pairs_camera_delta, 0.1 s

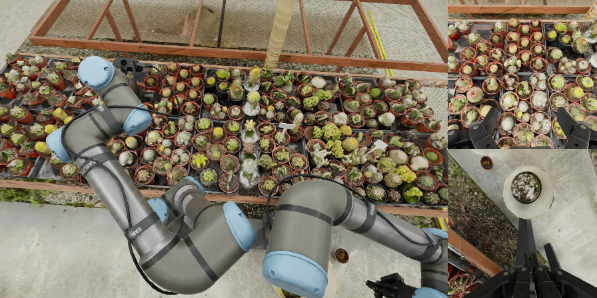R 516 477 745, -26 25 93, -64 68 -36, 5. L -297 -183 804, 2 -3 100, 100 6 -1, 88. Camera 1767, 2 -46 -89

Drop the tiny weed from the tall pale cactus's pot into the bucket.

R: position x=-2 y=+1 z=-2 rotation rx=-0.1 ry=-0.3 rz=+0.7 grip=-5
